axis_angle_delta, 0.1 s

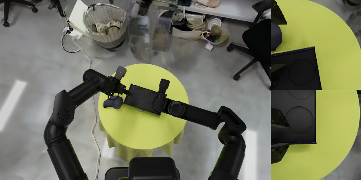R 477 -110 117, 28 -10 -95, -34 -94 -1, 38. L 569 113 119, 25 -16 -96, -52 -86 1, 89. Camera 71 42 1279, 40 0 -92, -2 -100 -1

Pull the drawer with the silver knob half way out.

right position: -1.1 2.3 0.8; rotation: -0.35 -0.93 -0.13 1.5; gripper: 3.9
left position: -0.8 2.0 0.4; rotation: -0.01 0.00 -1.00 7.8; gripper: 10.8
